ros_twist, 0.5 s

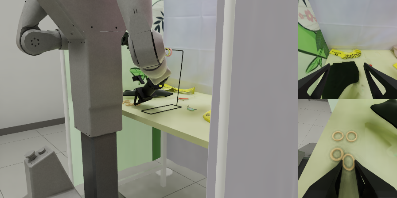R 264 74 14, -15 69 -71, 98 20 -1, 31. L 442 242 273, 92 -2 -39, 0 -100 4, 89. Camera -518 -1061 338, 59 78 -22, 80 -60 -1

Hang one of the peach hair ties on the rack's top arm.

right_twist: {linear: {x: -0.008, y: -0.091, z: 0.089}, angular: {x: 0.24, y: -0.42, z: -0.09}}
right_gripper: {position: 0.032}
left_twist: {linear: {x: 0.000, y: 0.000, z: 0.000}, angular: {x: 0.00, y: 0.00, z: 0.00}}
left_gripper: {position: 0.089}
